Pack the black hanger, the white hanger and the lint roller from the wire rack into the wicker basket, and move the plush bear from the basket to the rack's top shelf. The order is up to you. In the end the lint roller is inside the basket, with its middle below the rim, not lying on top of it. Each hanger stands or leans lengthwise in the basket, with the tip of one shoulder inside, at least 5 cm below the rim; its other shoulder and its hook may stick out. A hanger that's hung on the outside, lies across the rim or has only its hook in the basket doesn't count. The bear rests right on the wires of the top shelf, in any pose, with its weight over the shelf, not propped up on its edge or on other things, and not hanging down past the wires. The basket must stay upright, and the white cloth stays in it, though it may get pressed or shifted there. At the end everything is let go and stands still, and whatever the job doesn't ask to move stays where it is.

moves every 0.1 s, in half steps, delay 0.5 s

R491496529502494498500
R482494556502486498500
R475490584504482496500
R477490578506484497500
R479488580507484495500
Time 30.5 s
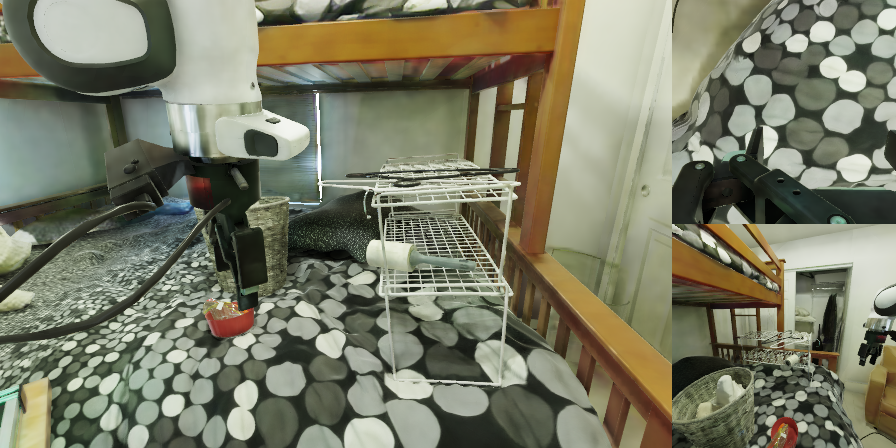C517 R467550346495599513448487584088e364444299

R479486582509484495500
R476484592509482495500
R479486578509484495500
R481484580507484495500
R483484583509484495500
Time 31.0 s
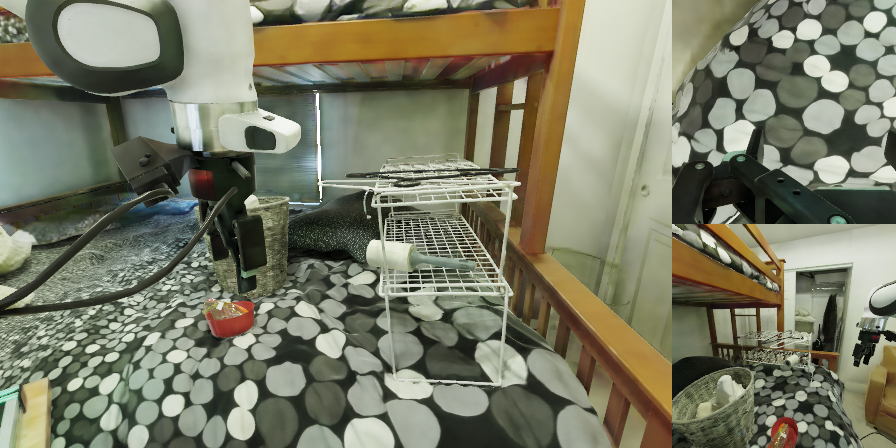C517 R464549356495599513440487579088e365444298

R479482594509482495500
R485484581506484497500
R487486583506482497500
R488486587506482497500
R487486599506480497500
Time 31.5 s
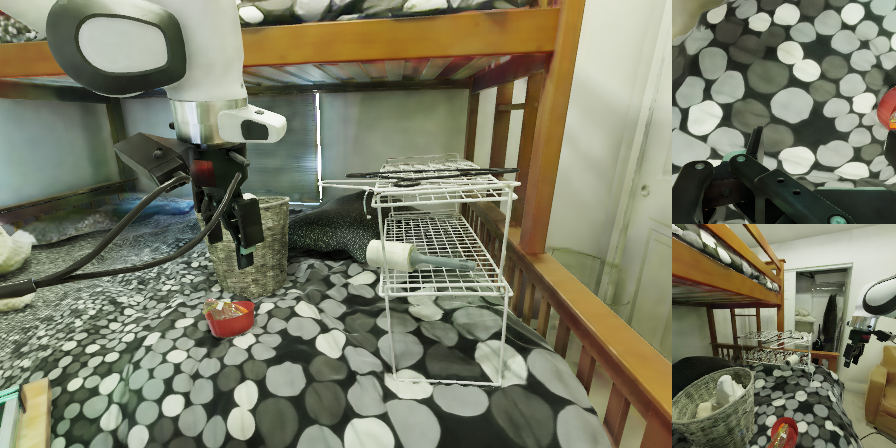C517 R459548370496599515432487572088e366444298

R490488585506482499500
R490488587506480499500
R490488591506480499500
R487488601508478497500
R488490585506482499500
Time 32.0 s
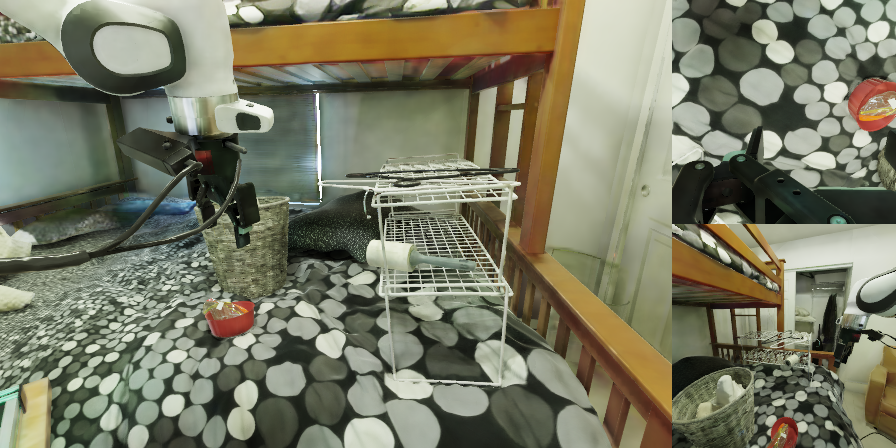C517 R453545385498598518423487563088e368443299

R488490589506480499500
R488488593506480497500
R484486603508478497500
R488488587506480499500
R486490591506480499500
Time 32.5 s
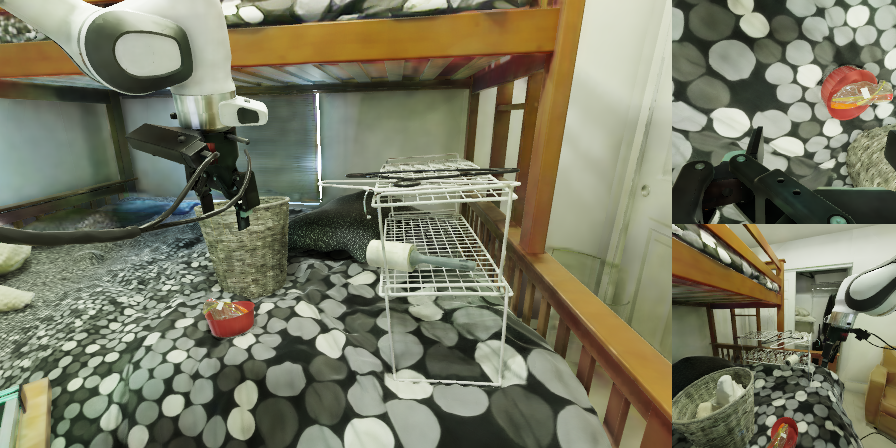C517 R450544398497598520417487554088e372442303

R487490595506480499500
R484488605508478497500
R488490591506480499500
R486492593506480499500
R485492597508480499500
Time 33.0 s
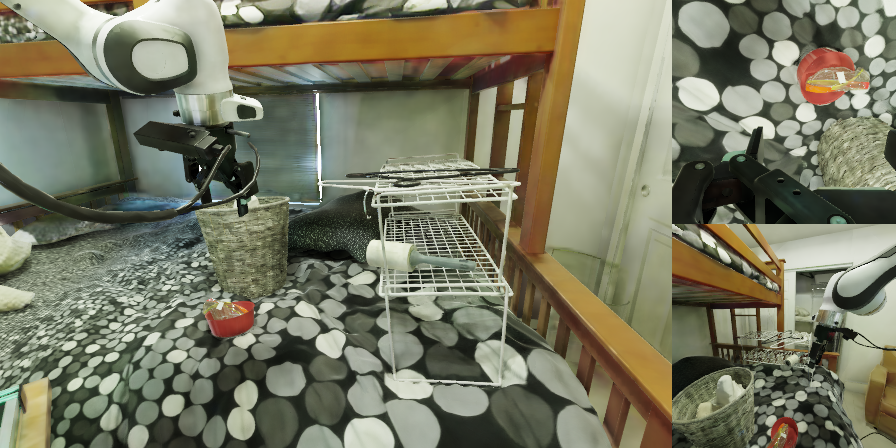C517 R445542413497597522411487543088e377441309

R482490607508478497500
R486492591508482499500
R485494595506480499500
R485494597508480499500
R482492607508478497500
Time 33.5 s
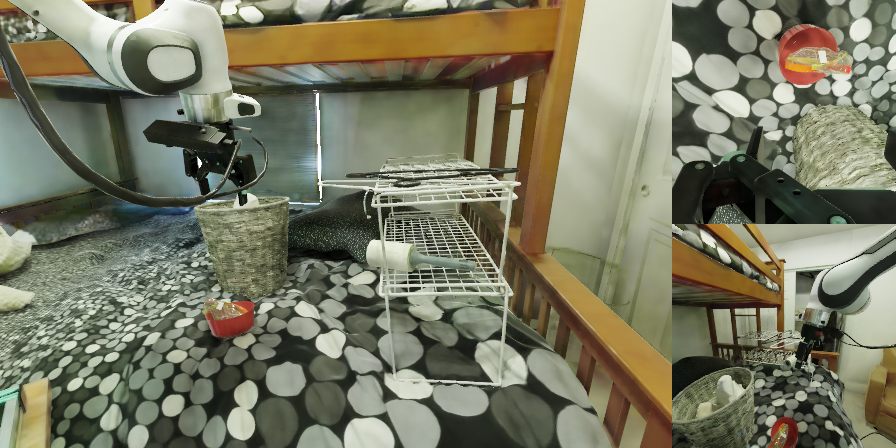C517 R440541428496597524406488532088e381441316

R486494593508482499500
R483496597506480499500
R485498601508480499500
R482496609508478499500
R485498595508480499500
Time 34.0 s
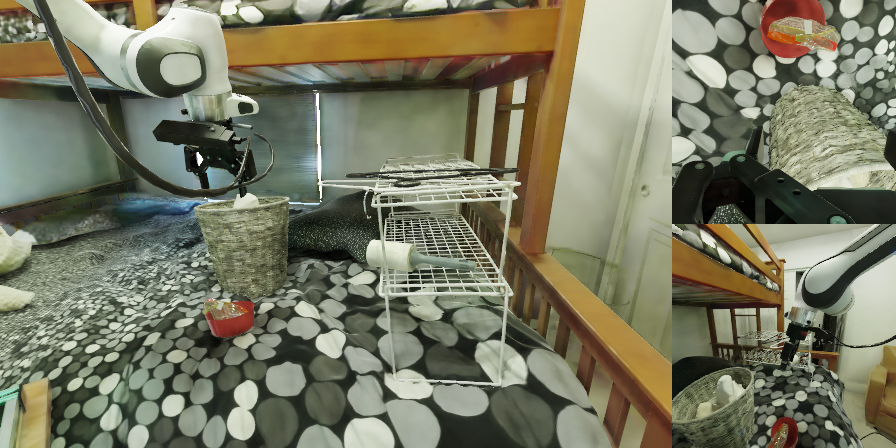C517 R436540441496596527403490522088e384442323

R485500597508480499500
R485502601508480499500
R480502610508478497500
R483500595508482499500
R485504597506482499500
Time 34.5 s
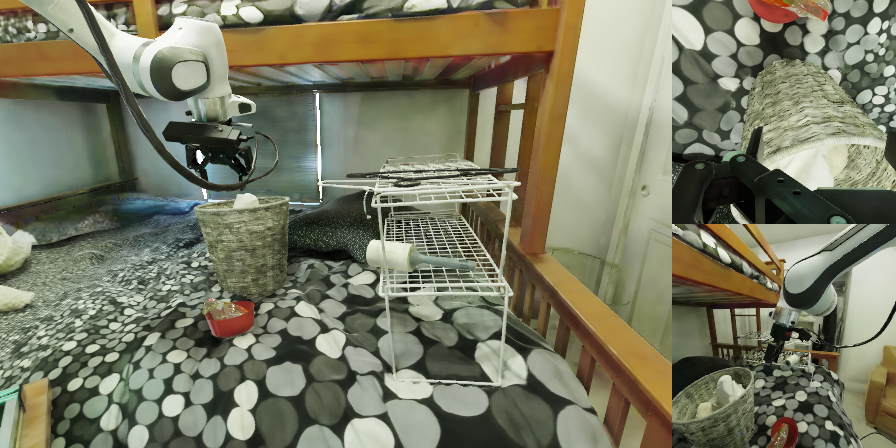C517 R431540457494595529401491510088e388444333

R487508601506480497500
R484508609508478497500
R488508593506482497500
R487510595507482495500
R489512599507480495500
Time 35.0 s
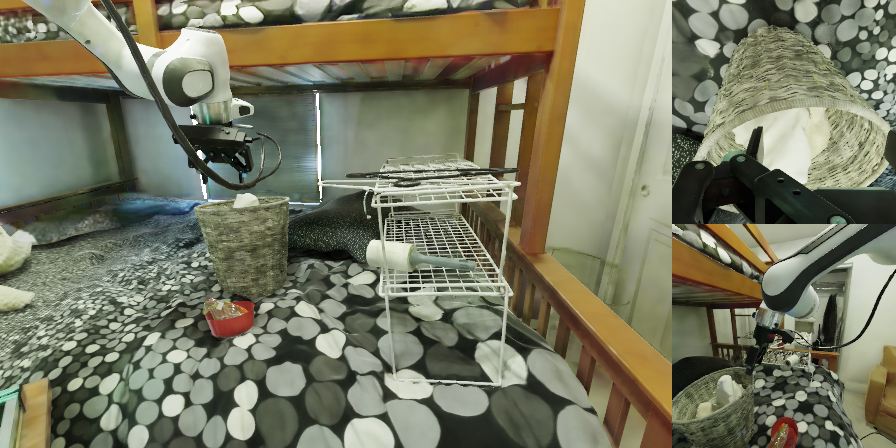C517 R427541471492595531400492499088e392448343

R486510605509478495500
R489510595507482495500
R492510588506484497500
R493508578506484497500
R494504570504486496500
